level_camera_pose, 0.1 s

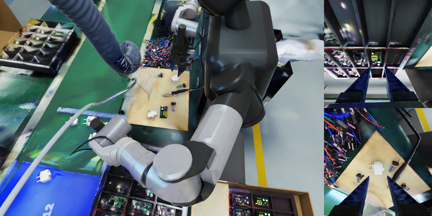R 83 844 782, -3 100 -3, 60 0 -80, 53. L -68 801 225, 25 97 -6, 18 1 98, 44. Camera 916, 0 84 54, 100 0 0
R521711445497600497560500420053 L483700306525597494518501598044

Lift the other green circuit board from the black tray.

R521711445497600497560500420054 L483701306525597495518500598040
